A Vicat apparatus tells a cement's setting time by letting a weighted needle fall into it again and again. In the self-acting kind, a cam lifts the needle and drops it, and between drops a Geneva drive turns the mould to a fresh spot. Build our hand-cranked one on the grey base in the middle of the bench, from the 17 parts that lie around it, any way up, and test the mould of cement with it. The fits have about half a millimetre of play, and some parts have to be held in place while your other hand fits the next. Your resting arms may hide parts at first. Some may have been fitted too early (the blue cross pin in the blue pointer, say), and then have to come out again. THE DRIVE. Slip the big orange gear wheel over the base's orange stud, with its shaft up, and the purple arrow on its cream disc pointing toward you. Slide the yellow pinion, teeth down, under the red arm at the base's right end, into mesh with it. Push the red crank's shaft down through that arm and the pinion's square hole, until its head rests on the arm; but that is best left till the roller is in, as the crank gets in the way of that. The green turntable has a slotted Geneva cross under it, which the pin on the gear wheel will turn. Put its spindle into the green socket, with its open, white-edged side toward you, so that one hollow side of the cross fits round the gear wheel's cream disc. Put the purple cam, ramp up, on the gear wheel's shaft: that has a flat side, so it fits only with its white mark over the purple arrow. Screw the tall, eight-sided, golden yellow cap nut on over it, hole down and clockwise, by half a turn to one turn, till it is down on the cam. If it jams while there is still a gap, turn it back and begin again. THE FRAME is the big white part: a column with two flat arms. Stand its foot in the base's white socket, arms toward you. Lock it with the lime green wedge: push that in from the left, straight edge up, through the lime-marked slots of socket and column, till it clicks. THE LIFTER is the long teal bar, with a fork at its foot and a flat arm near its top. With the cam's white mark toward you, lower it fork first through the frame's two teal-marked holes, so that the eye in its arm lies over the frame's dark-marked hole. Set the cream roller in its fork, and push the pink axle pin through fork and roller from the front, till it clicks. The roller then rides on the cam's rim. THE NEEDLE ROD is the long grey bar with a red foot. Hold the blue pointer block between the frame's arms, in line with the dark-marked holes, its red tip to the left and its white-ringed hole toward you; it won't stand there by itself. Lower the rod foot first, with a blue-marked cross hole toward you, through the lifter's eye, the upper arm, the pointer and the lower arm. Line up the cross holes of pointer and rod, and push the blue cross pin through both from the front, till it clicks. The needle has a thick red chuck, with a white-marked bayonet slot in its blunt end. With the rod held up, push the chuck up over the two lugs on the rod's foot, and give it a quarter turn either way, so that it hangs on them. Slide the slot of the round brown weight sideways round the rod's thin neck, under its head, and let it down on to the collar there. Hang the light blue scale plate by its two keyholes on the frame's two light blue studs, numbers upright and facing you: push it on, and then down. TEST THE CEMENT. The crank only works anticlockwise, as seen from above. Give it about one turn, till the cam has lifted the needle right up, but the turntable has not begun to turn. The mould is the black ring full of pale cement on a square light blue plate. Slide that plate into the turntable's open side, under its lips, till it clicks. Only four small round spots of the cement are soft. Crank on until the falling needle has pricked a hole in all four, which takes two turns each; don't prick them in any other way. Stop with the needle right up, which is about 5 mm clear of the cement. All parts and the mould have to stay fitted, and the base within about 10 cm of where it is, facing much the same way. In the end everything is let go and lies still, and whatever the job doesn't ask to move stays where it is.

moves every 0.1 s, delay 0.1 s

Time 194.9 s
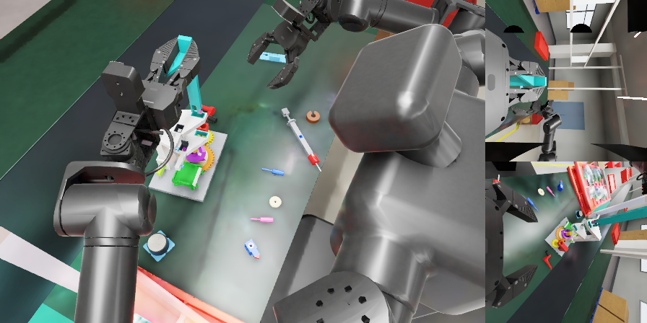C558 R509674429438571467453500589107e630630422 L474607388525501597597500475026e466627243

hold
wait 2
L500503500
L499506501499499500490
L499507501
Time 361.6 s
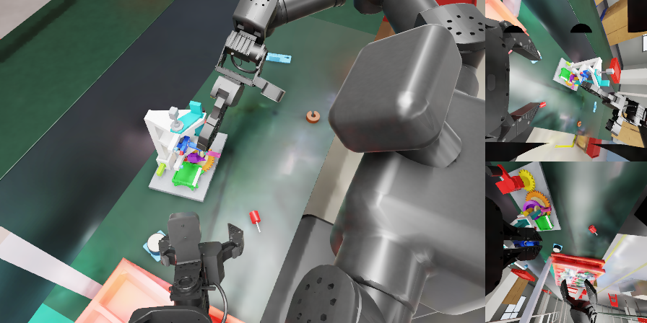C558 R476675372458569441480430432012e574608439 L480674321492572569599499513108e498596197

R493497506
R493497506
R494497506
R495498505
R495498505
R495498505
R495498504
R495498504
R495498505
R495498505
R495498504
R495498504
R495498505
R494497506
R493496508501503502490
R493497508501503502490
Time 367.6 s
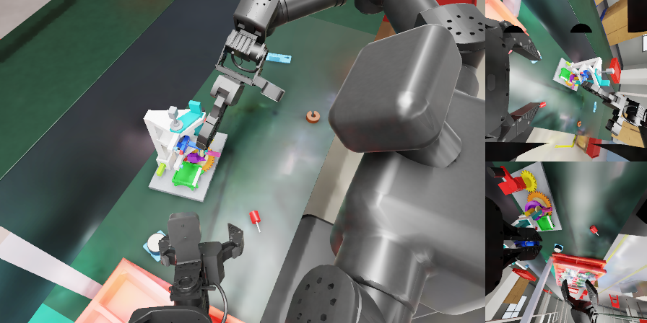C558 R475674373457569442480430432012e574607439 L480674321492572569599499513108e498596197

R495498505
R496499504
R496499504
R496499504
R496499504
R496499504
R495499504
R496499504
R496499504
R496499504
R496499504
R496499504
R494498506501503501490
R492497508501503502490
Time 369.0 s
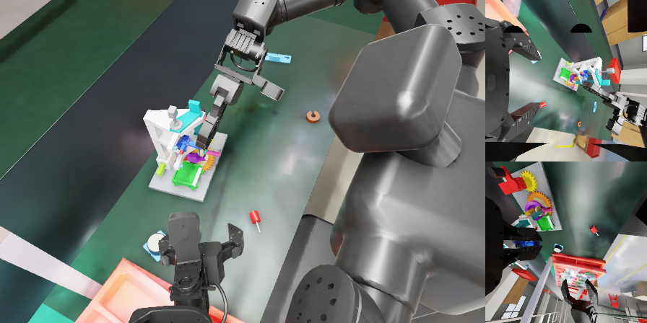C558 R475674373457569442480430431012e574607439 L480674321492572569599499513108e498596197

R492497507501503502490
R493497507501503502490
R493497507
R493497508
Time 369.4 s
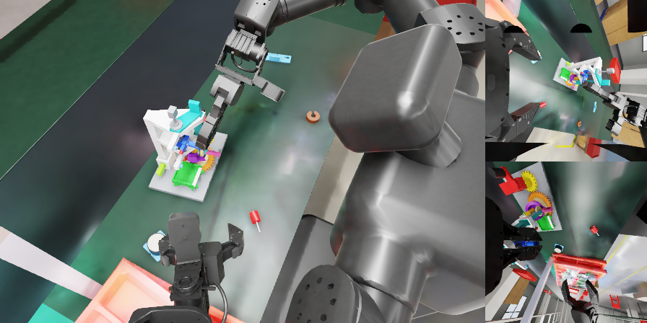C558 R475674373457569442480430431012e574607439 L480674321492572569599499513108e498596197

R493497508
R493497508
R493497508
R493497508
R493497507
R493497507
R493497508
R493497508
R493497508
R493497507506502499490
R493498507512502498490
R495498504503501501490
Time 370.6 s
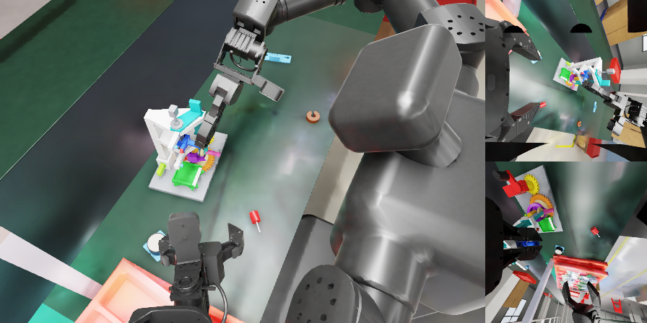C558 R475674374457573447478434428012e574607439 L480674321492572569599499513108e498596197

R495498503491501504490
R496498505487501504490
R496498505489501504490
R496499505499502501490
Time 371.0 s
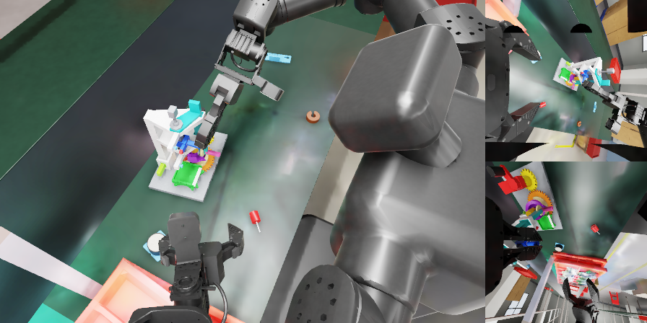C558 R475674374455564438482425436012e574608439 L480674321492572569599499513108e498596197

R497499504508502498490
R496498504507501499490
R496498504
R496498504
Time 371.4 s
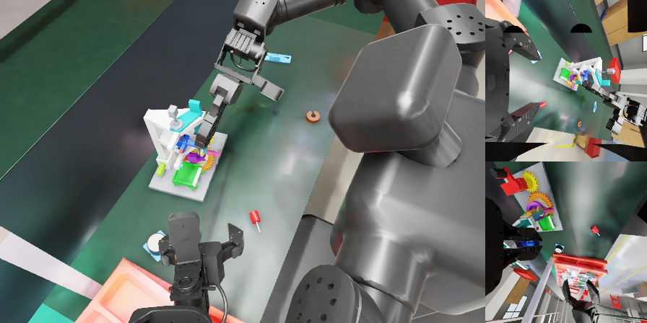C558 R475674374456569442480430431012e574607439 L480674321492572569599499513108e498596197

R496498504
R496498504
R496499504
R496499504
R496498504
R496498504
R496499504
R496499504
R496498504
R496498504
R498499502
R499500501
R501500500500500500490
R502501499
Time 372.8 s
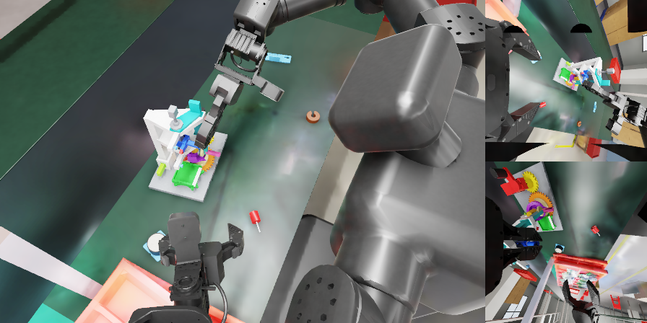C558 R475674374456569443480430431012e574607439 L480674321492572569599499513108e498596197

R502500499
hold
hold
hold
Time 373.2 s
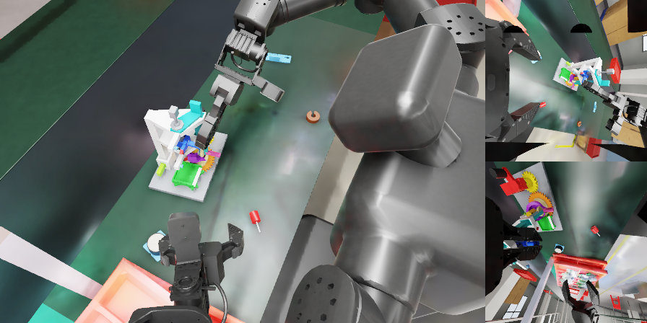C558 R475674374456569443480430431012e575607439 L480674321492572569599499513108e498596197

hold
R501500500500500500514
R501500500500500500510
R500500499500500500508
hold
R501500498
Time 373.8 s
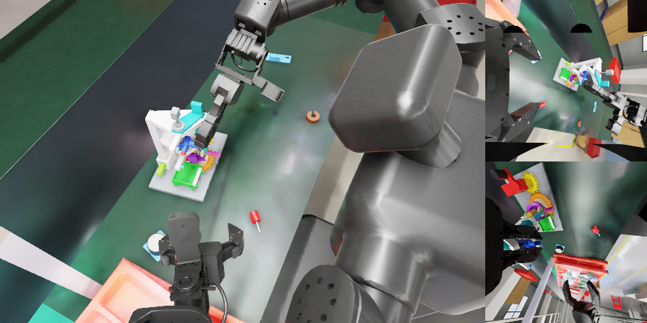C558 R475674374456569443480430431021e575607440 L480674321492572569599499513108e498596197

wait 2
R505493505
R509487511
R513476521
R517469526
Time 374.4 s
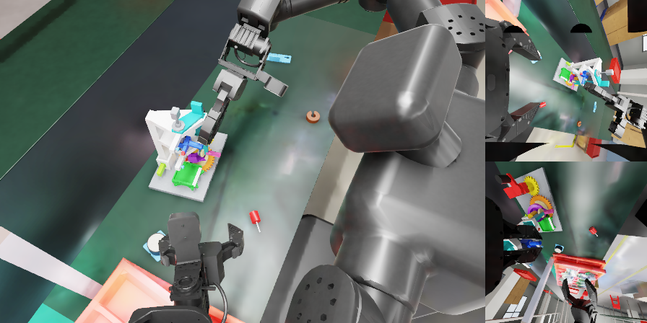C558 R479670377457569442480430431021e579605440 L480674321492572569599499513108e498596197

R517466529
R517466529
R509479518
R501492508
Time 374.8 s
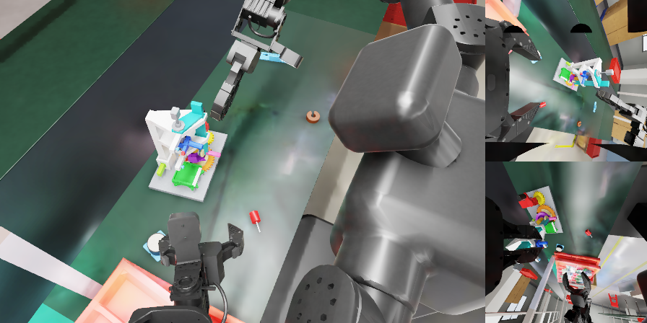C558 R485659386456569443480430431021e586602441 L480674321492572569599499513108e498596197

hold
hold
R511507508501503496540
R522514515502507492540
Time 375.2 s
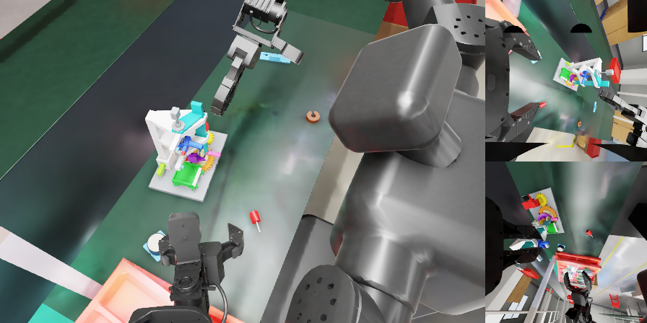C558 R487659388457571444478431431030e589601441 L480674321492572569599499513108e498596197

R527517518502508491539
R527517516502508492521
R527518517502508491510
R528518516501508491500
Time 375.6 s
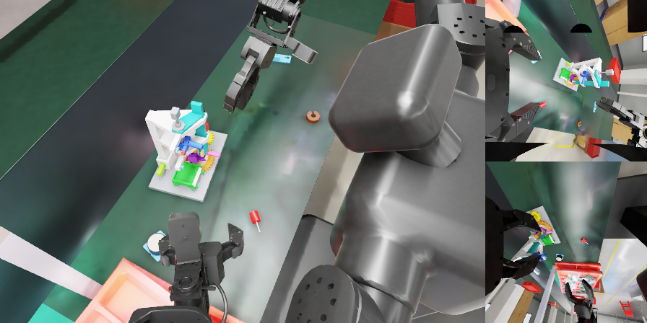C558 R498666396460578452461438432067e598601441 L480674321492572569599499513108e498596197

R527518516502508491500
R528518517502508491500
R527517516502508492500
R528518516502509491500
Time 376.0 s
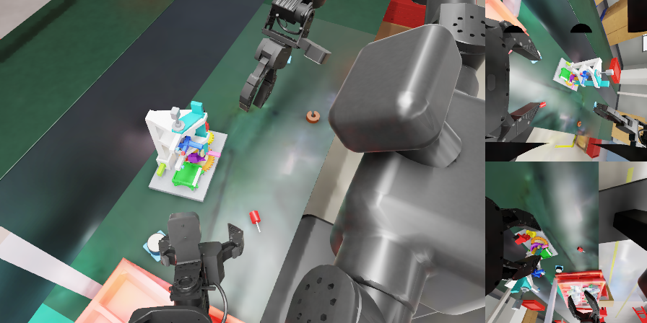C558 R507672402464583458448445435068e606602439 L480674321492572569599499513108e498596197

R528518516501508491500
R527518516501508491500
R528518516502508491500
R529518516502508491500
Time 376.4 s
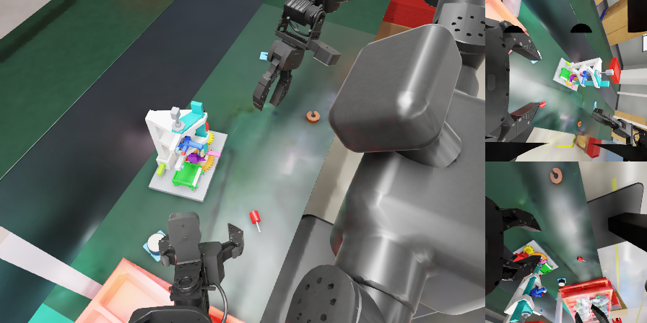C558 R520680410472589466433456440068e614602437 L480674321492572569599499513108e498596197

R528518516502508491500
R527518516502508491500
R528518515502508491500
R528517515502508491500
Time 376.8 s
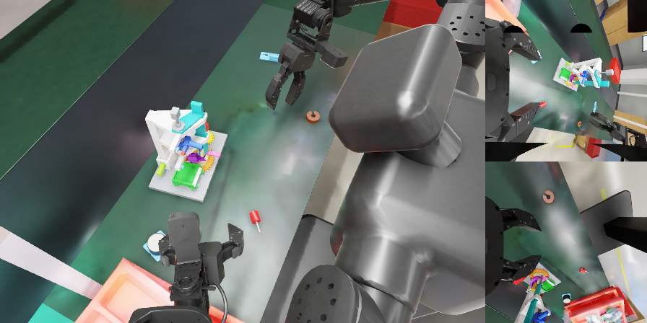C558 R529686416479593471423466446068e619602435 L480674321492572569599499513108e498596197

R528517515502508491500
R528518516502509491500
R528518516502509491500
R529518516502508491500
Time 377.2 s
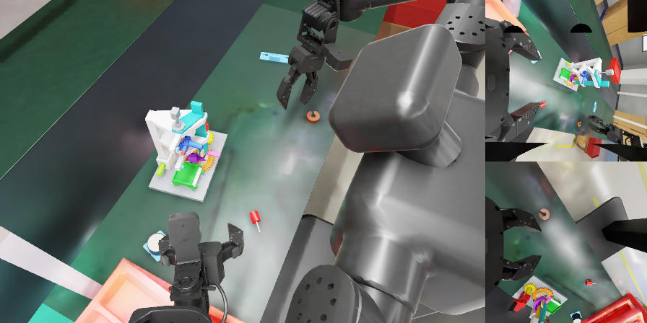C558 R540693423487596477413478455068e624602433 L480674321492572569599499513108e498596197

R529518516502508491500
R528518516502508491500
R526518515502508492500e502494499
R523517513502507493500e500495500
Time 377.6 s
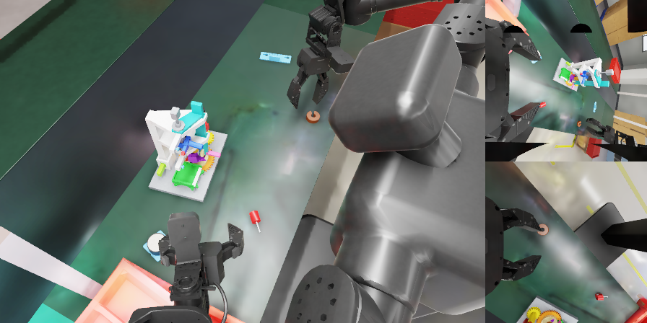C558 R552701430497598481406491466068e626601432 L480674321492572569599499513108e498596197

R521514511501505493500
R516511509501504495500
R510508505501503497500
R505509501
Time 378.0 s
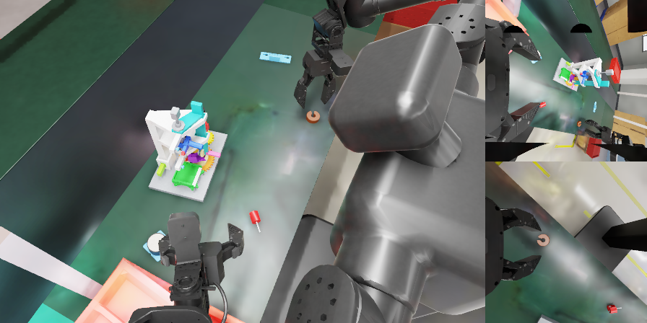C558 R558705434503598483404498472068e626600432 L480674321492572569599499513108e498596197

R504510500
R503510499
R502509499
R502508499
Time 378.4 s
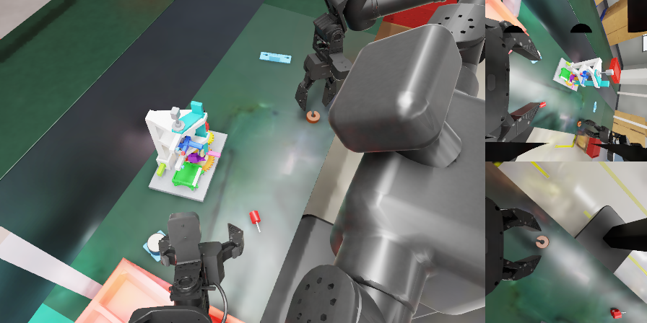C558 R559708434503598483404498472068e626600432 L480674321492572569599499513108e498596197

R503508499500500499500
R503508499
R501506499
R501503500
